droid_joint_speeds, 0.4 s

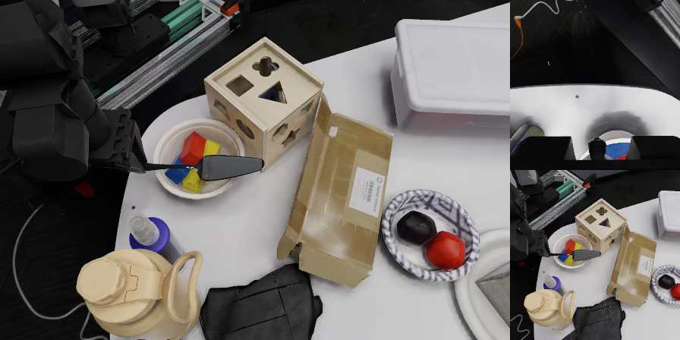R joints -38 99 68 -61 2 101, 264 -158 105, -5 -1 -100, -66 75 2, 14. Camera 563 -229 582, -30 34 -89, 75 67 0

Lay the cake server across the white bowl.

[0.00, 0.04, -0.11, 0.16, 0.00, 0.00, 1.00]
